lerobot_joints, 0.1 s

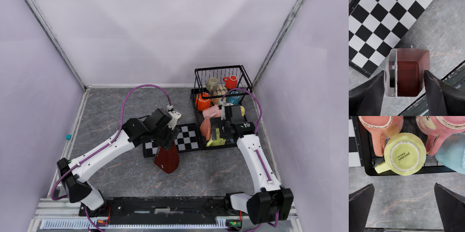R joints 6 77 70 -52 3 0, 304 -276 180, 53 1 -85, 10 -99 4, 87. L joints -52 96 97 -57 -2 -11, 250 -8 225, 37 -42 -83, -65 -75 9, 54. Camera -94 -40 981, 53 0 -85, 0 -100 0
{"right_j1.pos": 6.4, "right_j2.pos": 76.5, "right_j3.pos": 70.1, "right_j4.pos": -52.2, "right_j5.pos": 3.1, "right_j6.pos": 0.1, "right_grip.pos": 100, "left_j1.pos": -51.7, "left_j2.pos": 95.9, "left_j3.pos": 97.3, "left_j4.pos": -57.1, "left_j5.pos": -2.0, "left_j6.pos": -11.3, "left_grip.pos": 62}

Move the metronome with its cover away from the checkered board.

{"right_j1.pos": 6.4, "right_j2.pos": 76.5, "right_j3.pos": 70.1, "right_j4.pos": -52.2, "right_j5.pos": 3.1, "right_j6.pos": 0.1, "right_grip.pos": 100, "left_j1.pos": -43.8, "left_j2.pos": 91.5, "left_j3.pos": 98.8, "left_j4.pos": -56.6, "left_j5.pos": 0.1, "left_j6.pos": -5.5, "left_grip.pos": 41}
